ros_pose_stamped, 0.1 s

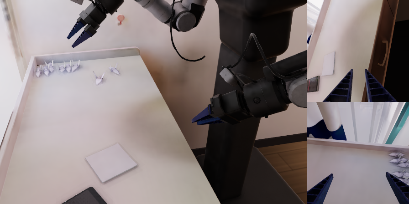R 533 -204 189, 79 15 -60, 17 -99 -3, 103. L 212 213 73, 63 -53 -57, -75 -25 -61, 26. Camera 478 771 516, -21 -82 -53, -97 24 0
right_pose: {position: {x: 0.5333, y: -0.2044, z: 0.1888}, orientation: {x: -0.891, y: -0.069, z: -0.446, w: 0.052}}
right_gripper: {position: 0.1034}
left_pose: {position: {x: 0.2118, y: 0.2132, z: 0.0725}, orientation: {x: -0.639, y: 0.613, z: -0.463, w: 0.033}}
left_gripper: {position: 0.0259}

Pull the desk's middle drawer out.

left_pose: {position: {x: 0.1849, y: 0.2080, z: 0.0452}, orientation: {x: -0.593, y: 0.668, z: -0.449, w: 0.037}}
